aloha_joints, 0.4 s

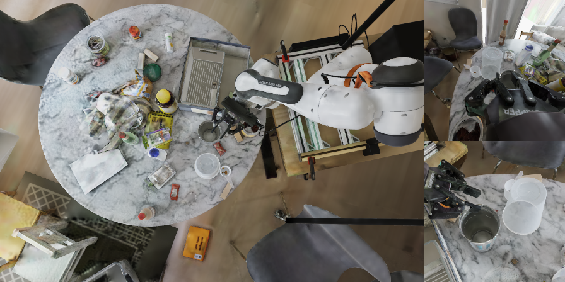R joints -63 -34 70 -168 126 118 38, 431 87 161, 63 53 -56, 69 -72 10, 40. Camera 493 285 1356, -3 -14 -99, -98 19 0
[-1.108, -0.602, 1.214, -2.929, 2.195, 2.064, 0.664, 0.45]

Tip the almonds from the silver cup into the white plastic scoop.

[-0.845, -0.816, 0.894, -3.018, 1.985, 2.052, 0.898, 1.00]
